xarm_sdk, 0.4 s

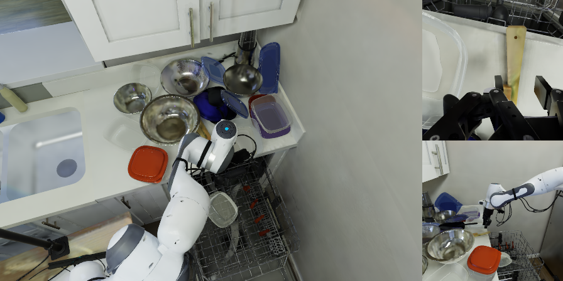R 601 384 88, 5 22 -97, -99 -8 -7, 41. Camera 360 -75 1187, 19 42 -89, 92 -38 1
arm.set_servo_cartesian([600.8, 383.7, 88.2, -175.9, 12.2, -84.8])
arm.set_gripper_position(402)

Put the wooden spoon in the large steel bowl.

arm.set_servo_cartesian([598.5, 387.7, 89.6, -180.1, 13.9, -84.1])
arm.set_gripper_position(407)
